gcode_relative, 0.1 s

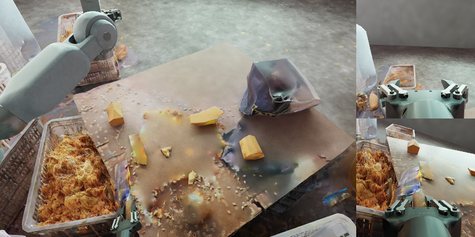R 452 89 56, 85 27 -45, 42 -87 26, 27. L 907 280 483, 86 41 -29, 43 -90 0, 93. Camera 187 -134 866, 63 13 -76, 20 -98 0

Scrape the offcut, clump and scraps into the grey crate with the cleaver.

T1 G91 G1 X-2.5 Y6.5 Z-0.2 A-0.1 B-0.1 C-0.1 S0.0
T2 G91 G1 X0.0 Y0.0 Z0.0 A0.0 B0.0 C0.0 S94.2
